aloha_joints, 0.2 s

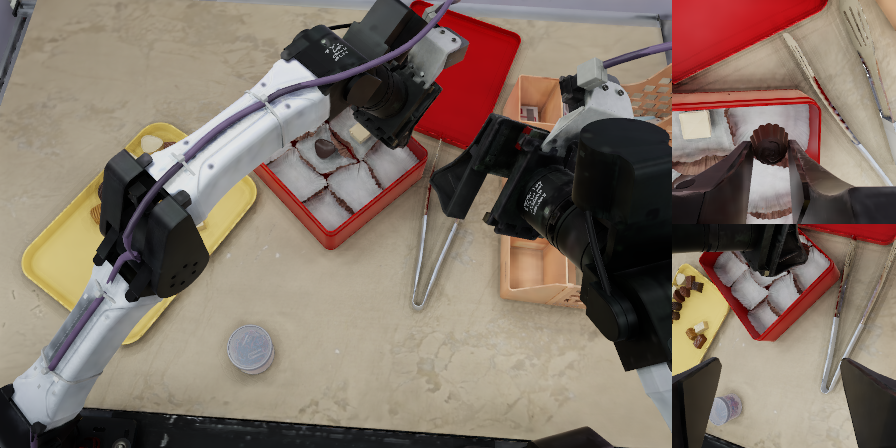R joints 18 57 60 -35 -5 28, 282 -177 263, 76 34 -56, 8 -90 -43, 87. L joints -41 148 147 -53 8 1, 441 -105 98, 33 -47 -82, -71 -70 11, 27. Camera -3 -43 808, 38 2 -92, 7 -100 1
[-0.721, 2.588, 2.562, -0.927, 0.133, 0.009, 0.31, 0.316, 1.000, 1.044, -0.616, -0.085, 0.493, 1.00]

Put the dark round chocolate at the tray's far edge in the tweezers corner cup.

[-0.719, 2.594, 2.558, -0.921, 0.134, 0.011, 0.04, 0.316, 1.000, 1.044, -0.616, -0.085, 0.493, 1.00]
